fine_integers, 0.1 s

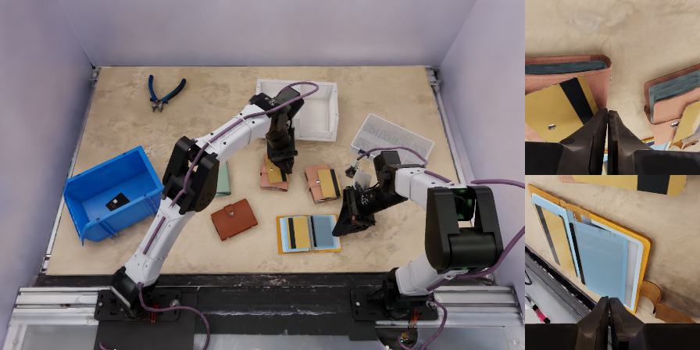R 181 -183 35, -5 66 -75, 4 -75 -66, 0. L 365 -64 32, 5 -28 -96, -2 -96 28, 0. Camera -162 10 959, 48 0 -88, 0 -100 0
18098,-18284,3464,-24192,-639,407,0,36477,-6355,3248,28548,-116,787,0

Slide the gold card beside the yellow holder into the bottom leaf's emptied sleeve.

18085,-18255,3489,-24183,-639,411,0,36741,-5865,3542,28583,-208,787,0
